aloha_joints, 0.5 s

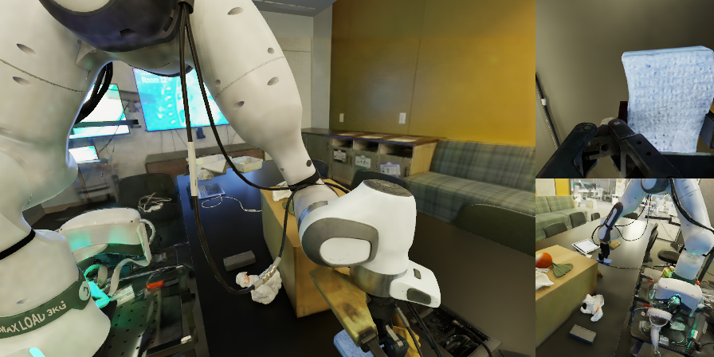R joints -17 39 -4 -116 5 154 -18, 544 -213 145, -2 0 -100, 10 99 0, 59. Camera 270 -430 613, 35 89 -31, 92 -38 -6
[-0.299, 0.683, -0.065, -2.017, 0.080, 2.692, -0.322, 0.70]

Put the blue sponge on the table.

[-0.404, 0.918, -0.040, -1.767, 0.090, 2.699, -0.434, 0.22]
